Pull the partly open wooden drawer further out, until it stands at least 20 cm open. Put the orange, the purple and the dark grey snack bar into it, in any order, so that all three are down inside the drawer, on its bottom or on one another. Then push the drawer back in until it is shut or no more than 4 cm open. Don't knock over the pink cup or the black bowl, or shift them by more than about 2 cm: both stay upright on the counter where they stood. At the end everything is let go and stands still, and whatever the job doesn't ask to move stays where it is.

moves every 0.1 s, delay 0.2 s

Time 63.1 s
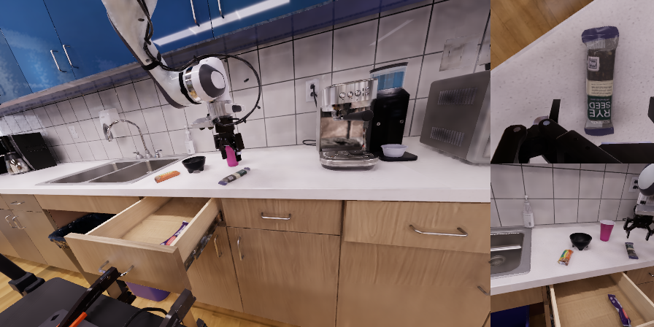C517 R482543397505600501430503572086e440419299

R494499499499497505500
R496498499499498504500
R498499499
hold
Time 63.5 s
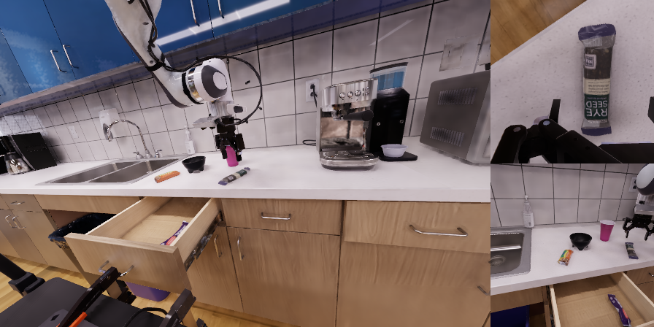C517 R481543398502600500430502571086e441420300

hold
hold
hold
hold
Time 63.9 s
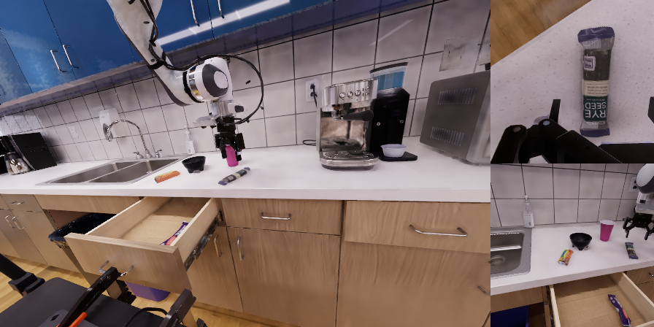C517 R481542398500600499429501570086e441420300

hold
hold
R501510501500500500490
R502520501500500500490
R502533502500500499490
